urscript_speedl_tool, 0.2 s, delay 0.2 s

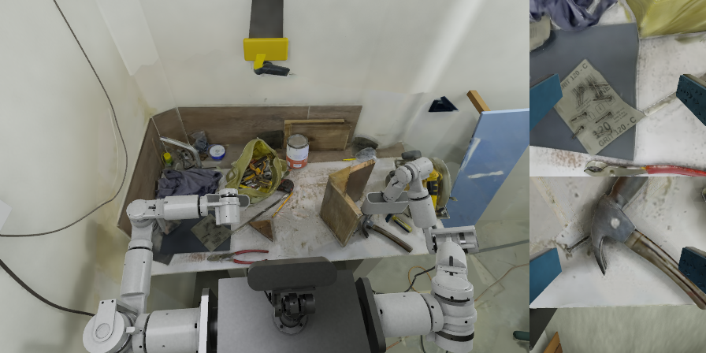R 437 1111 537, 0 100 -2, 100 0 5, 94. L -183 1072 575, -18 93 33, 98 17 6, 94. Camera 1203, -1 83 56, 100 2 0

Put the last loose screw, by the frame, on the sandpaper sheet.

halt
